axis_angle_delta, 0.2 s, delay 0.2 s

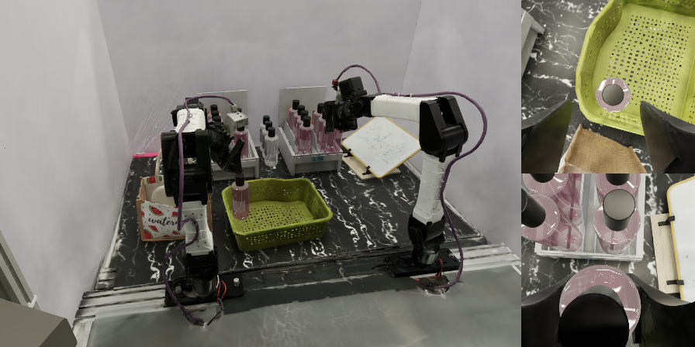R 463 -182 216, 84 6 -54, 6 -100 -2, 51. L 294 191 211, 30 -74 -59, -93 -35 -3, 70. Camera -653 264 776, 83 -14 -54, -16 -99 0

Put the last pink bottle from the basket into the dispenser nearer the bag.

right position: 0.4 -0.5 0.0; rotation: -0.51 -0.36 -0.78 2.1; gripper: 1.0
left position: -0.8 -0.6 -0.1; rotation: -0.60 0.71 -0.38 2.8; gripper: 7.0
